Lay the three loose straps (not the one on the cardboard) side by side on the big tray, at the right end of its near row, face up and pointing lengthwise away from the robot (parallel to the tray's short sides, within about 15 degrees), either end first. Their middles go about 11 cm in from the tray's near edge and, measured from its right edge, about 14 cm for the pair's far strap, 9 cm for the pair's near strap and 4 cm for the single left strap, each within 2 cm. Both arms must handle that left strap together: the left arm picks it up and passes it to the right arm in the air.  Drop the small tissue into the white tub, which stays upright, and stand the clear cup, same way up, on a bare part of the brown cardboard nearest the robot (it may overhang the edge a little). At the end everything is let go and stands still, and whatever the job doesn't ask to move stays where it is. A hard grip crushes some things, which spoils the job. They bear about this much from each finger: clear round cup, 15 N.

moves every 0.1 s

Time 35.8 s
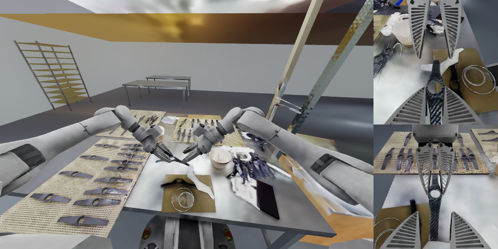C529 R497615365433574505508500600058e600572296 L480621366567574494491500400031e391545293 E500530

B499497520
B499497520
B499497520
B499497520
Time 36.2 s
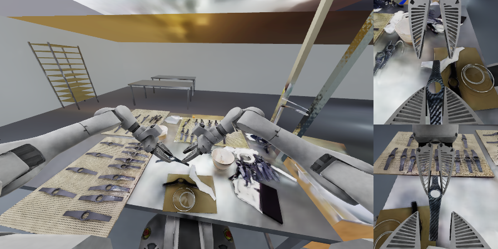C529 R496617364433574505508500600058e598574295 L478623365567574495492500400031e390547291 E500530

B499497520
B499497520
B499497520
B499497519
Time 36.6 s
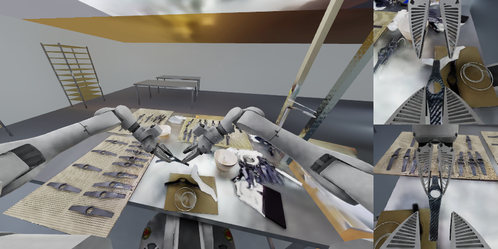C529 R496617364433574505508500600058e598574295 L478623365567574495492500400031e390547291 E500530

B499497519
B499497519
B499497520
B499497520
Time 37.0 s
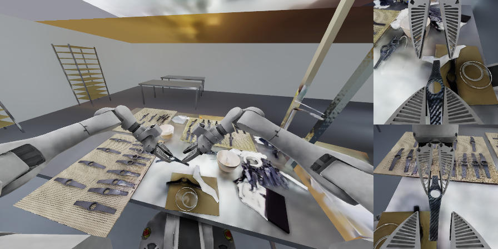C529 R498615364433574505507500600058e601572296 L481621365567574495492500400031e393544291 E500530

B499497520
B498497520
B498497520
B498497520
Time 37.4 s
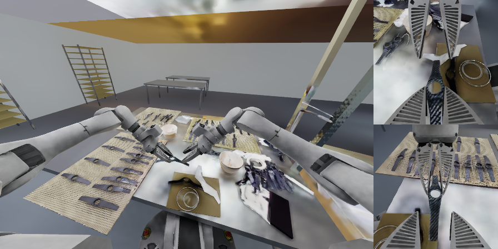C529 R499615364433574505508500600058e601572295 L481621365567574494491500400031e393544292 E500530

B498498520
B498498520
B499498520
B499497520
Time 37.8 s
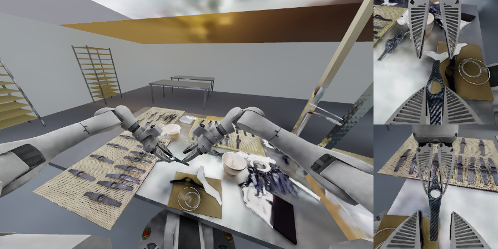C529 R498615366433574505507500600058e601572298 L480621367567574495492500400031e392544293 E500530

B498497519
B498497519
B498497519
B498497520
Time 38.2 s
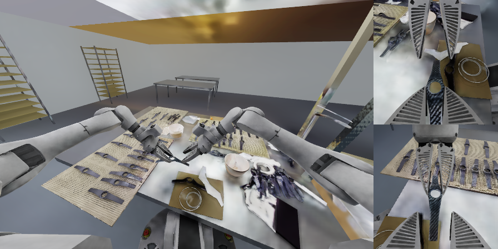C529 R497617363433574506509500600058e600574294 L480623365567574494491500400031e391546292 E500530

B499497520
B499497520
B499498520
B499498520
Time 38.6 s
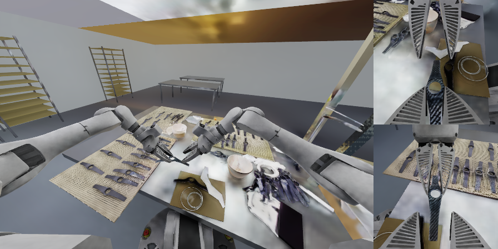C529 R499619363433574506509500600058e601576293 L482625364567574494491500400031e392549291 E500530

B499497520
B498497520
B498497520
B498497519
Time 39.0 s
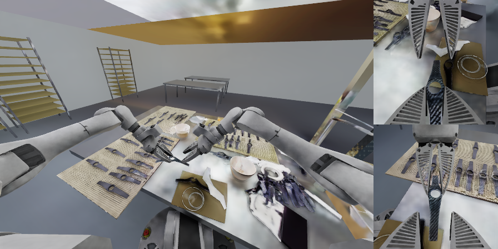C529 R498617364433574505507500600058e601574296 L481623365567574495492500400031e392547291 E500530

B499497519
B499497519
B499498520
B499498520
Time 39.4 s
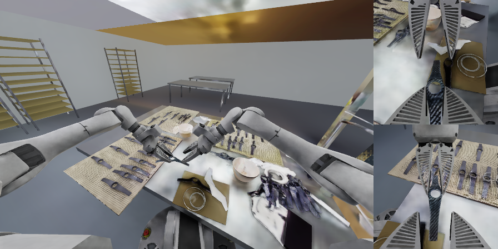C529 R498617364433574505507500600058e601574296 L481623365567574495492500400031e392547291 E500530

B499497520
B499497520
B498497520
B499497514
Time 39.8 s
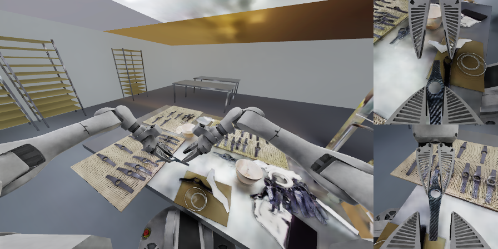C529 R504618363433574504507500600058e608575295 L487623364567574495492500400031e399547290 E500530

B499498508
hold
hold
hold
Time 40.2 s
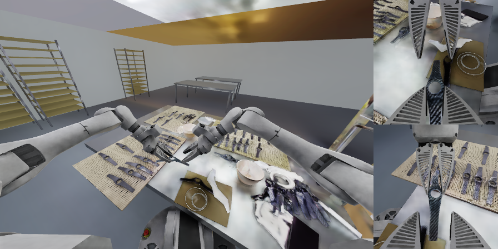C529 R504618363433574504507500600058e607575295 L487623364567574495492500400031e399547290 E500530

hold
R492506500500501499493
R483511500500502499493
R478514499
R478515499
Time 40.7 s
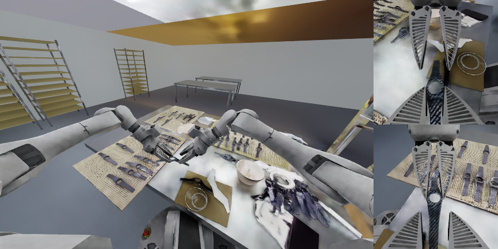C529 R498622363434575506509500600051e604577296 L487623364567574495492500400031e399547290 E500530

R484515500500500500493
R488513500500501500493
R493508499500500500486
R497504498500500500486
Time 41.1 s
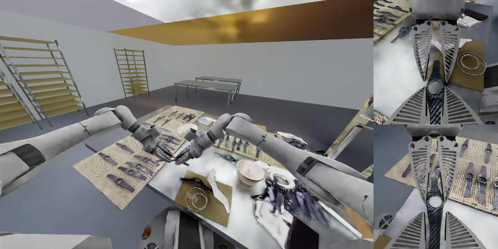C529 R495625363434575506510500600034e601579296 L487623364567574495492500400031e399547290 E500530

R499502500500500500486
R499501500500500500486
R499500500500500500486
R499500500500499500487
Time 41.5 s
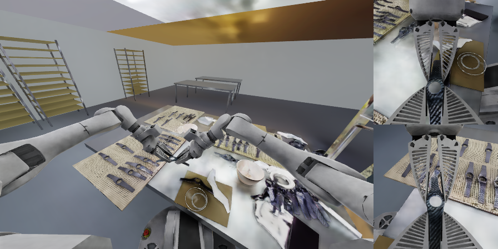C529 R495626363434575506510500600022e601579296 L487623364567574495492500400031e399547290 E500530

R499500500500499500488
R499500499500500500493
R499500499500500500493
R500500500500500500493
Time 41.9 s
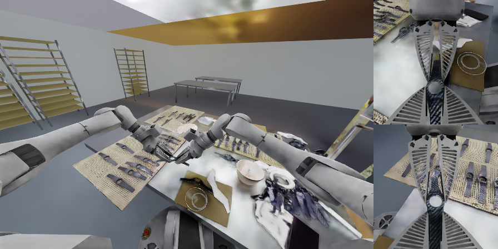C529 R495626363434575506510500600022e601579296 L487623364567574495492500400031e399547290 E500530

hold
hold
L500499500500500499528
L500500500500500499528
L500500500500500500519
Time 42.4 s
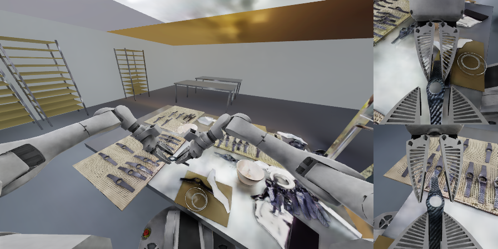C529 R495626363434575506510500600022e601579296 L487623364567574495492501400055e399547290 E500530

hold
hold
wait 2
L491492500
L483484501
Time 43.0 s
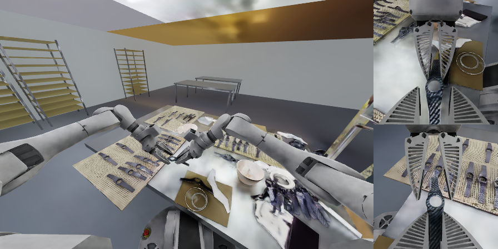C529 R495626363434575506510500600022e601579296 L485622364567574495492500400057e398545289 E500530

R511498504 L467474502
R522497508 L454468504
R543495515500505500490 L444467509
R557494518500508500490 L443467512504499500500
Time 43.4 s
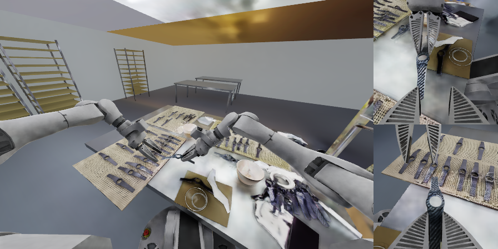C529 R506624368434574509513500599022e607577293 L468616360567574491492496400057e395530287 E500530

R566498517500513500490 L457472513504499500500
R568499515499517500490 L470471516506499500500
R570502513499519499490 L487480512505500499500
R570504513498520499490 L497489507
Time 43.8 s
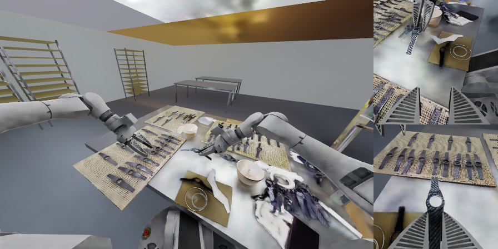C529 R529621375436573523533499595022e618575284 L458609363567574495493500400057e394520287 E500530

R569504512498520499490 L500496502
R569505511498519499490 L500498501e502492503
R569505511498519499490 L501498501e502491503
R569505512498520499490 L501491507
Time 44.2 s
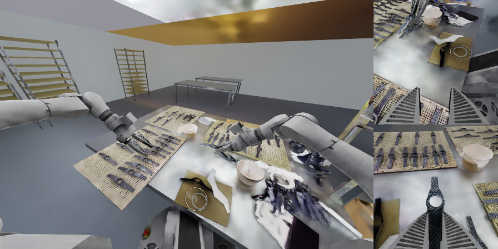C529 R559619384446574541560499580022e625574273 L458608364567574496492501400057e395518287 E500530

R569504512498520499490
R568504511498519500490 L500504497
R569505510498520500490 L500503497
R570506509498521500490
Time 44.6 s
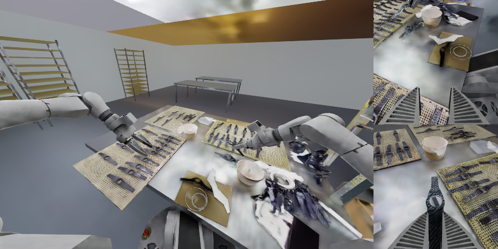C529 R587619390460574555580499560022e627574267 L458609364567574495492500400057e395518288 E500530

R567508506498521500490 Le503491503
R567509505499522501490 Le503491504
R566511502499523501490 L500492507
R566514499498523501490
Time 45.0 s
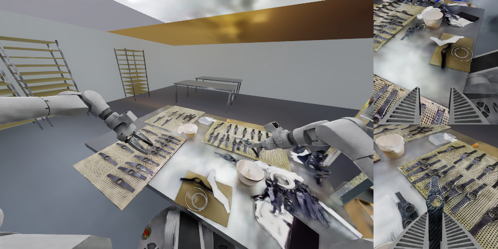C529 R612620394477574564593498536022e626577265 L459607365567574496492502400057e395516288 E500530

R565515497498523501490 L498506496
R567515496499524501490 L499504497
R565516493500524501490e488512501
R564517492500525501490e488510504 Le503491504
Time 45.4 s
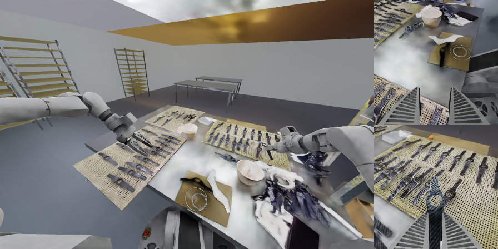C529 R640625393499574568600499503022e621583265 L458609364567574495492500400057e395516288 E500530

R565518491499525501490 Le504491504
R563517492499524502490 L500493505
R559514495500523502490
R554512496500521501490 L499505496
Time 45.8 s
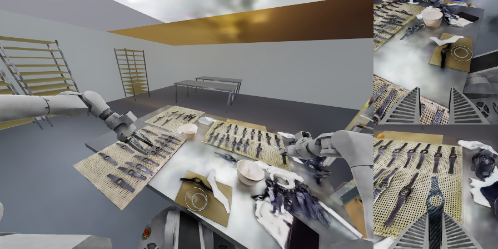C529 R670632390524575562594499465022e614586272 L458608364567574495492501400057e396514289 E500530

R537508498501515501490e495497514 L499504497
R525503500501510501490e501496507 Le504492504
R514501500501505501490 Le504492504
R505498501 L501493505
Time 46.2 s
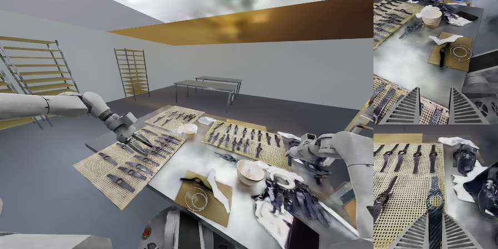C529 R679635389531574559589500454022e613586275 L458608364567574495492501400057e397512290 E500530

R501498501
R501498501 L498503498
R501498501 L499503498
R500498501
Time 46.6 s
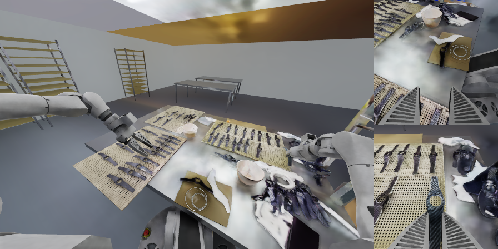C529 R679635389531574559589500454022e613586275 L458609364567574495492500400057e397512290 E500530

R500498501
hold
hold
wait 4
R501509504
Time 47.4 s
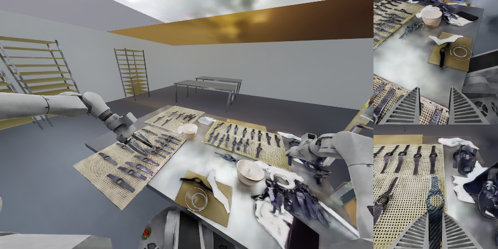C529 R679634390531574560588501453021e613586275 L458609364567574495492501400057e397512290 E500530

R502517508
R502524509
R504524509
R503521505499499499490e504498498
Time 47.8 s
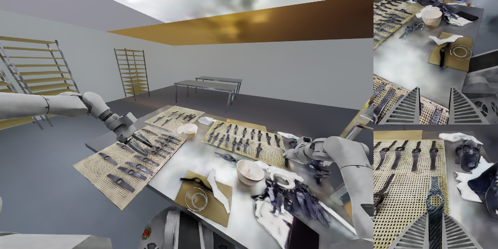C529 R680643393530574560589501454021e612586276 L458609364567574495492501400057e397512290 E500530

R501516503e504499496
R503514499
R501515498
R499511498499500500515
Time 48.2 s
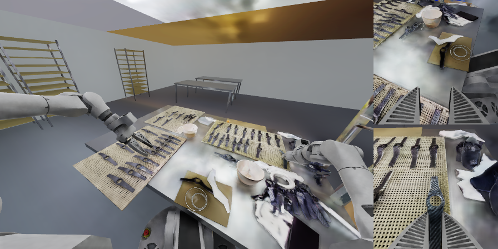C529 R681647394531574560589501454021e613585275 L458609364567574495492501400057e397512290 E500530

R499507498499500500515
R498504499499499499512
R498504499
R498504499
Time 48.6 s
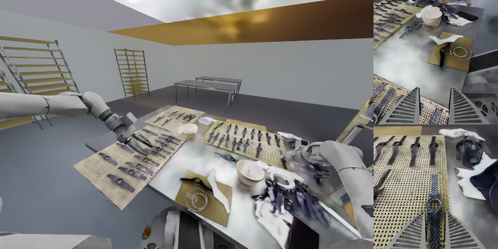C529 R681648394531574560589500454035e613585275 L458609364567574495492501400057e397512290 E500530

R498503500
R498502500
hold
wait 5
R499487498
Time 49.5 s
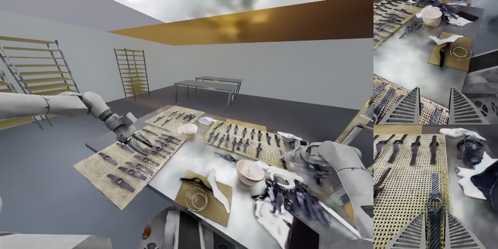C529 R680648394531574559589499455035e613585275 L458609364567574495492501400057e397512290 E500530

R498474496
R487458497500495500515
R474449499499489500515
R460463506498481499508
